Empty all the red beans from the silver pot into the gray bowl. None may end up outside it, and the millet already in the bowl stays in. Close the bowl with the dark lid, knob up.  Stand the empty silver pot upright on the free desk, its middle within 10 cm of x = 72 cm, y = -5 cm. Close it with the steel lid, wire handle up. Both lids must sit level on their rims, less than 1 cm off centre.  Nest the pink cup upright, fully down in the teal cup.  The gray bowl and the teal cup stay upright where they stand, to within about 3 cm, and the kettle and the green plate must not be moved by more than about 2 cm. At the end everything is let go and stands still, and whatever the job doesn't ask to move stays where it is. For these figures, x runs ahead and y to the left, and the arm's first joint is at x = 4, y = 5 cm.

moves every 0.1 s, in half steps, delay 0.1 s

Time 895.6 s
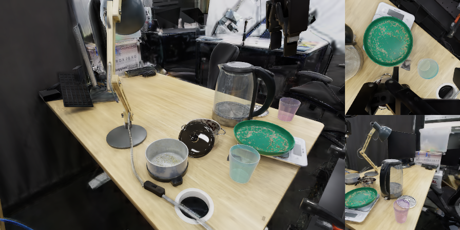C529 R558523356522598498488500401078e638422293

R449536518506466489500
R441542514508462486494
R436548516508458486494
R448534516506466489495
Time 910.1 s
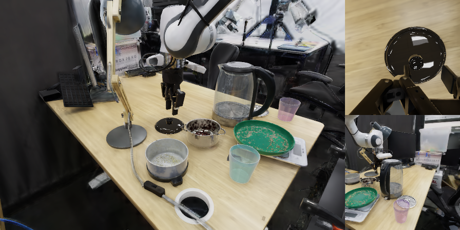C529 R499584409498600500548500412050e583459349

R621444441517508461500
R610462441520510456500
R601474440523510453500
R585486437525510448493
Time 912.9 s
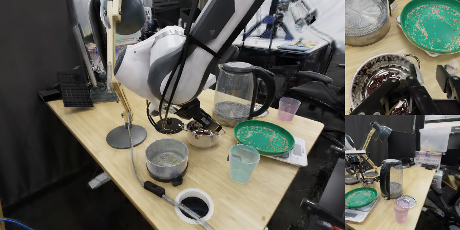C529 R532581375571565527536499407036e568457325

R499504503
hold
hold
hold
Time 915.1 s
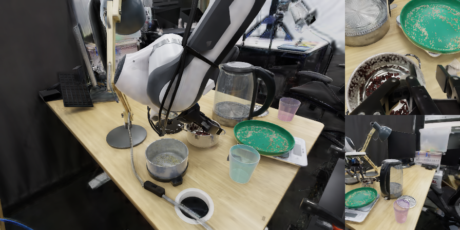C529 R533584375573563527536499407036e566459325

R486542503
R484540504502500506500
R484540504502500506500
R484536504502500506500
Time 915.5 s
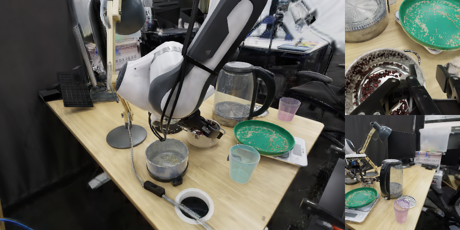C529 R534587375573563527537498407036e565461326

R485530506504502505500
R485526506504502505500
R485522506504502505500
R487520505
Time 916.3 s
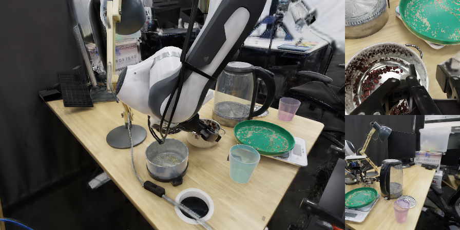C529 R533590375572563527536499407036e564463326

R497508503
hold
hold
R500496500
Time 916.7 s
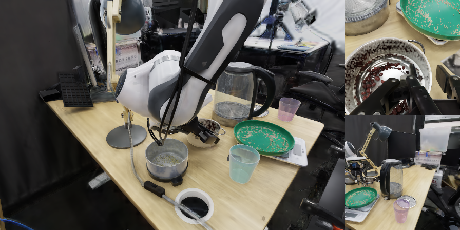C529 R532592375572564527536500407036e564464326

R500496500
hold
hold
hold
R502496499
hold
R502496499
hold
R502496499
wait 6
R504500499
R504500499
R504500499500498500464
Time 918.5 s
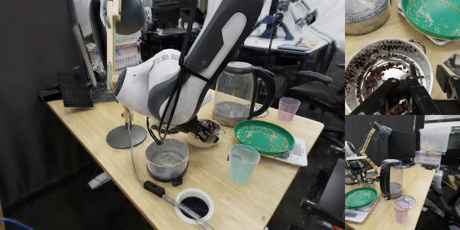C529 R532591376572564528536500407036e564464326

R502500499498498501464
R502500499498500501466
R500500500498500501476
R498500501498500501485
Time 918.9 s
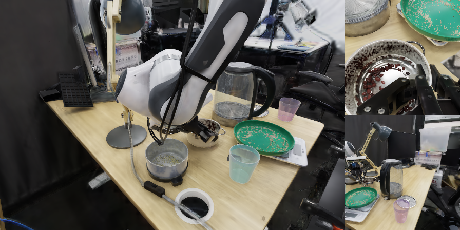C529 R532591376572564528536500407012e564464326

R497502499498500501490
R497502499498500501490
R497502499500500500490
hold
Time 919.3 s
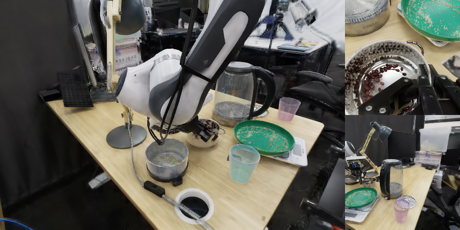C529 R532591376572564528536500407010e564463326

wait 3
R500462496
R503424490
R485396467495508508490
R471380442491514514490
R457398422488520518490
R452422415486520518490
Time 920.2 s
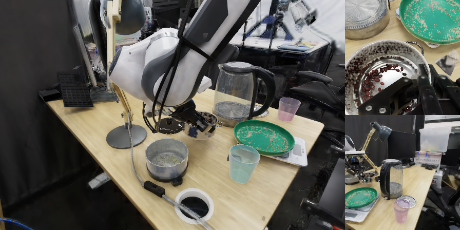C529 R528580372569568525533500406010e567457324

R450448414484522519490
R466472434488518513490
R461478438488522513490
R452478437487524516490
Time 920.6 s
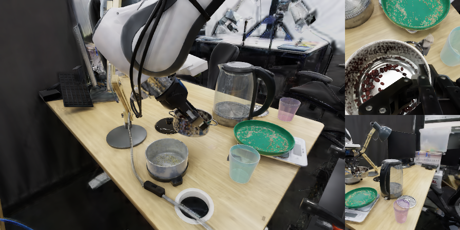C529 R520572361563577515527497404010e571451322

R440474429486526518490
R448476443489522515490
R444474442488522518490
R440474439486524520490
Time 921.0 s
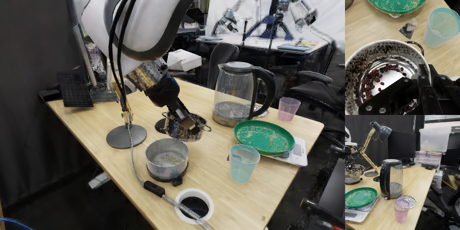C529 R513569352557582505519493402010e572450321

R433472432485526523490
R445476446488522518490
R441476446485522523490
R436478445483522528490
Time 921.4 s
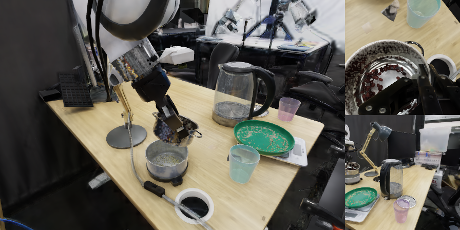C529 R504566344548587495511488401010e573449321

R443482453485520527490
R451484461482518532490
R457486467482516537490
R473490474484512530490
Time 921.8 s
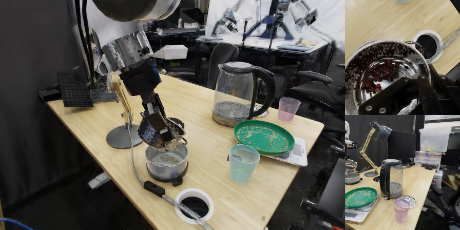C529 R494564337534593485506482402010e575447321

R479490484483508534490
R480492488481506539490
R488494490484504532490
R492494497484502532490
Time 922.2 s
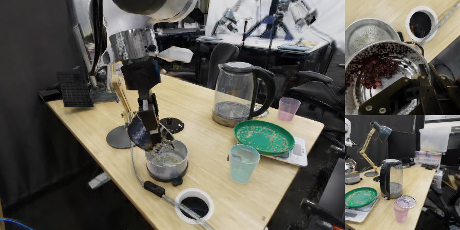C529 R489564336516596476506475403010e580443323

R490494497487502533490
R488496496485500534490
R490496495487500533490
R489494498487500533490
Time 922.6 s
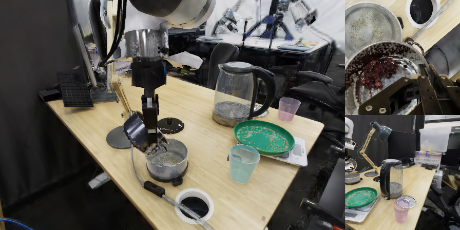C529 R486565336500596470510471405010e584441324

R486494497486500535490
R490492497489500528490
R497490497491500516490
R500490496495500508490
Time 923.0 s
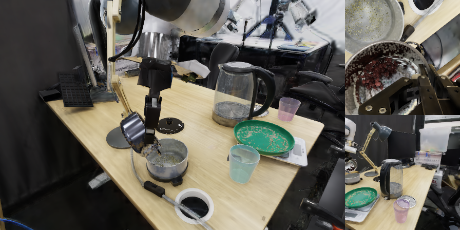C529 R484566337486593465515467407010e586439326

R497488493496502506490
R496488491
R499488492
R500490496
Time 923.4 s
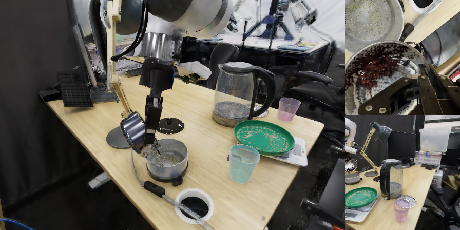C529 R484566337484592464515467407010e587439327

R502492499
R501496502
hold
hold
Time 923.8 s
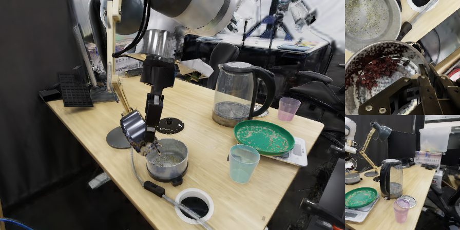C529 R484564336483592464515466407010e588438327

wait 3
R505506502495500515490
R512508504490500530490
R523512508486500542490
R535512514486498546490
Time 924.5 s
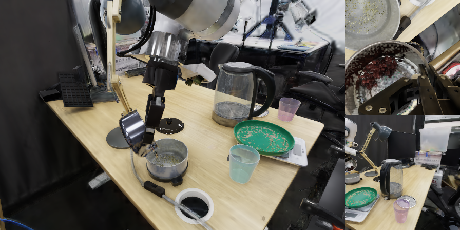C529 R483565336474588460518464409010e590438328

R538508515486498548490
R537504513486498548490
R532502511486498548490
R527500509485498551490
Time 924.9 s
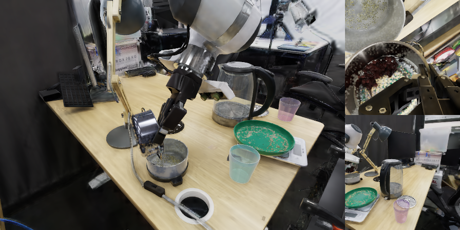C529 R489567338453575453527462412010e596437334

R524500506483498551490
R520498503480496553490
R507496502483496541490
R503494503485498538490
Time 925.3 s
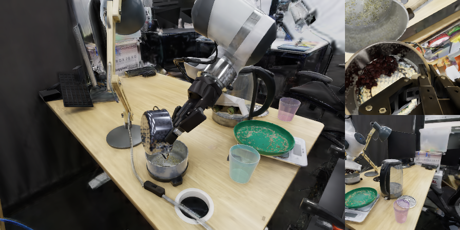C529 R495568340437559449536464414010e601438341

R497490499486498535490
R499488496484496536490
R501488497485496538490
R503490501483498539490
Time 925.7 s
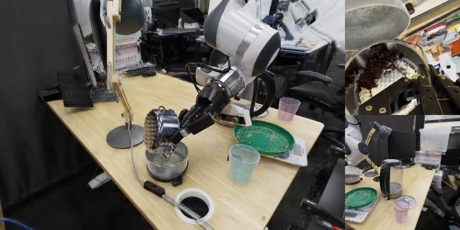C529 R497568341429546446542466416010e605442348

R504490505483498539490
R500492504484500532490
R496494506489500521490
R491494504492500514490
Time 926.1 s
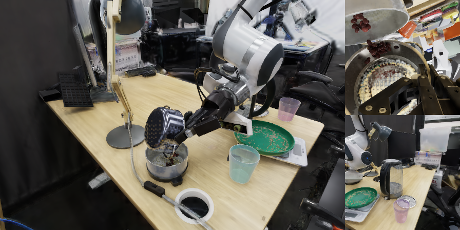C529 R500568341424532444547468418010e608446354

R487490501494498511490
R485488501495498508490
R486488503494498507490
R489494504496498506490
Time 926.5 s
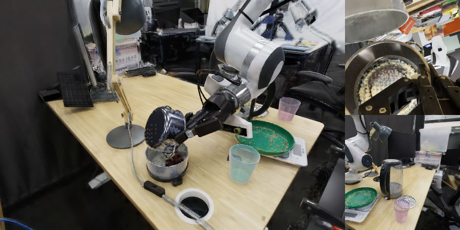C529 R500567341423529444548468418010e609448356

R493500503
R496504500
R499506496
R500504496
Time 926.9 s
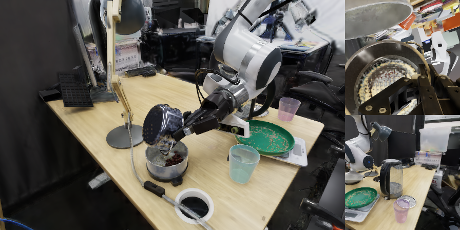C529 R498566342422526443548468419010e608449357

hold
hold
hold
R504500500
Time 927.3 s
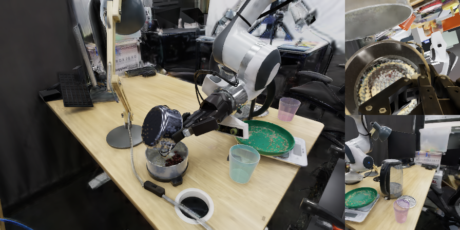C529 R498567341422526443549468419010e608449357

R504500500
hold
hold
hold
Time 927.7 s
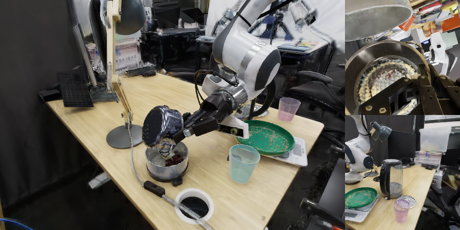C529 R498567341422526442549468419009e608449357

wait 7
R495492498506502483490
R488486496511502468490
R482482492518500452490
R479476484522498445490
R478474483525498441490
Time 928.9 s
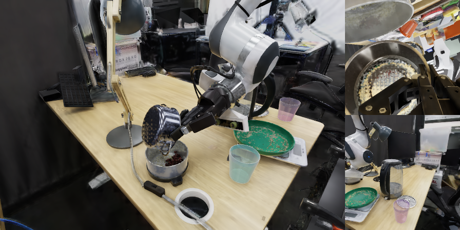C529 R497566342426537443545465418009e606445352

R480476488526500441490
R487480505530502444490
R490486519530504445490
R498494544533502453490
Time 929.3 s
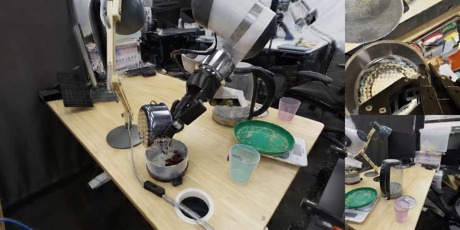C529 R494562340443563447538463415009e602436337

R502502561537500456490
R510510582539498463490
R513514596544496468490
R514518602545492472490
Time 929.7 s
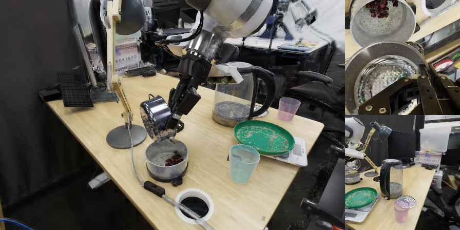C529 R496562348462583460534472410009e600433330

R514518602546490474490
R510518599546490474490
R507518596545490476490
R504518595545488476490
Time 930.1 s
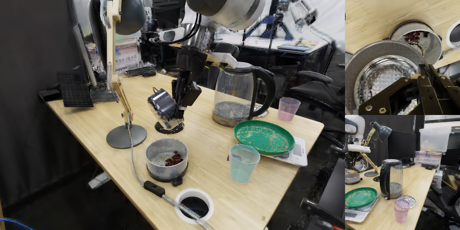C529 R502564363479595479537487408009e598433328

R502520594545486476490
R502524594542486475490
R501528592539486474490
R493528565527490481490
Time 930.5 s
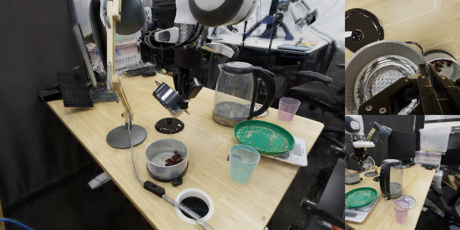C529 R507564378494600502543504410009e596434327

R494532567525488482490
R498534572526486477490
R495532560523488481490
R497536565522488479490
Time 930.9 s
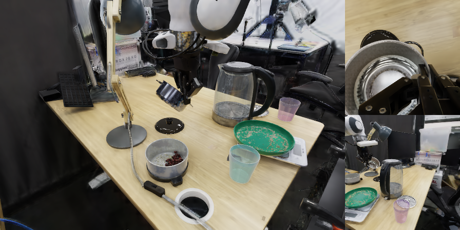C529 R510566389504599517550512414009e592436328

R499538569523486476490
R496536562521488477490
R498540567520486475490
R499544571522484472490
